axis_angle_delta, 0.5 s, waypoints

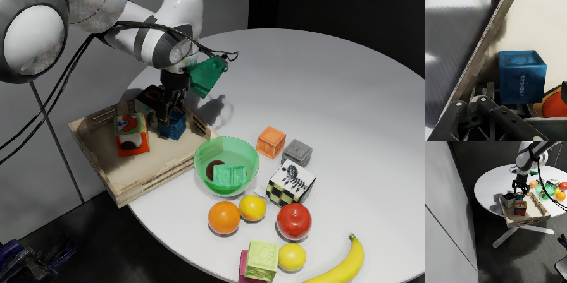R 676 135 71, -7 14 -99, -97 -26 3, 77. Camera 162 -402 746, 54 42 -73, 62 -79 0

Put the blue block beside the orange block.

position: 0.6 0.9 -4.0; rotation: 0.01 -0.59 0.81 2.6
